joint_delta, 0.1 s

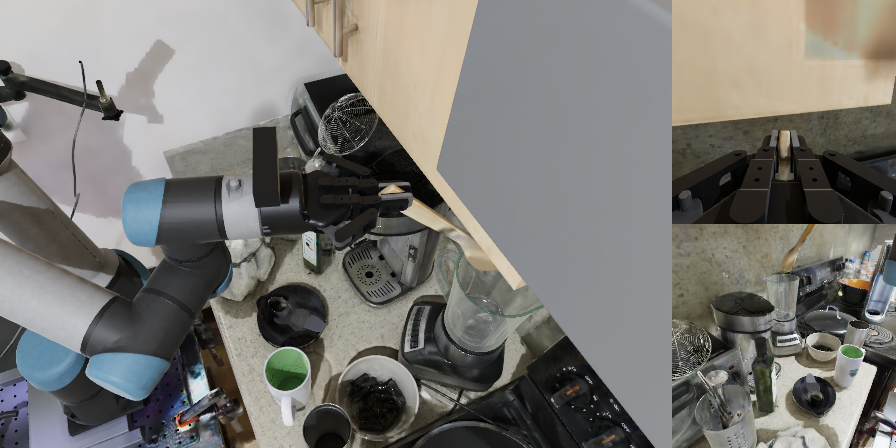R joints -224 -103 119 -195 -63 0, 530 -177 565, 95 -31 -1, -31 -95 0, 9. Camera 325 -474 997, 24 54 -81, 92 -40 0

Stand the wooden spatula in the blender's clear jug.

R502503496504497498492
